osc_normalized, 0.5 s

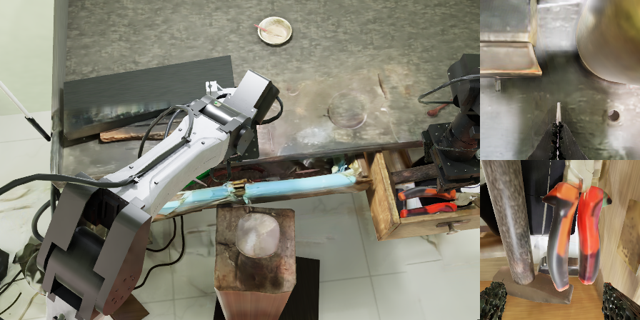R 331 -354 2, -10 4 -99, -99 -2 10, 66. L 424 24 15, 37 4 -93, 0 -100 -4, 4. Camera 25 30 836, 41 -3 -91, -11 -99 -1

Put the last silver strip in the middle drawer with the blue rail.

[-0.005, 0.002, -0.009, 0.002, 0.003, 0.011, -0.37, 0.003, -0.004, -0.003, -0.004, 0.005, 0.004, 1.00]
